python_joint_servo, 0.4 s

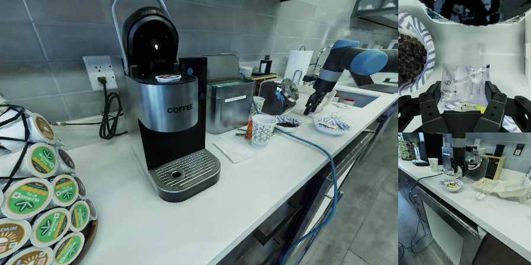R joints -213 -60 85 -121 -85 -36, 663 -251 74, 14 2 -99, 6 -100 -1, 62. Camera 364 613 353, 72 -50 -48, -57 -82 0
arm.servo_j([-3.725, -1.052, 1.487, -2.112, -1.484, -0.637])
arm.gripper.move(0.062)

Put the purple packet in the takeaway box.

arm.servo_j([-3.726, -1.062, 1.487, -2.108, -1.484, -0.640])
arm.gripper.move(0.043)
